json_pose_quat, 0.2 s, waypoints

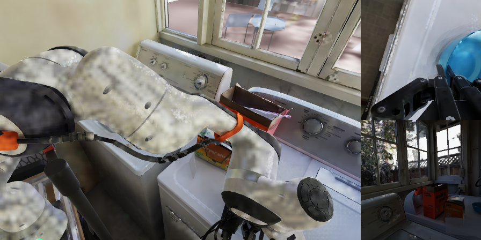R 539 -359 43, 9 28 -96, 82 53 23, 3. Camera 235 -459 685, 41 62 -67, 83 -56 0
{"arm": {"position": [0.539, -0.359, 0.043], "rotation": [0.028, -0.464, -0.874, -0.144], "gripper": 0.003}}

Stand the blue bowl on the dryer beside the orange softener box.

{"arm": {"position": [0.548, -0.363, 0.041], "rotation": [0.024, -0.455, -0.879, -0.142], "gripper": 0.000}}
